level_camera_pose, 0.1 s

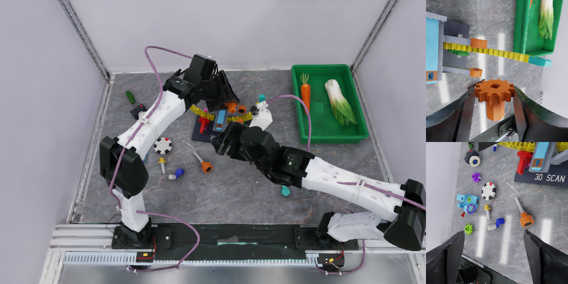R 6 702 384, -48 43 76, 77 63 13, 71. L 28 715 541, 55 68 49, 78 -63 1, 45. Camera 948, -4 88 48, 100 4 0
R502675346452543576577563513071 L507679385555568549578437501045

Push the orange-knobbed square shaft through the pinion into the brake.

R498683346455542579584550522071 L506688391551574545585448490031
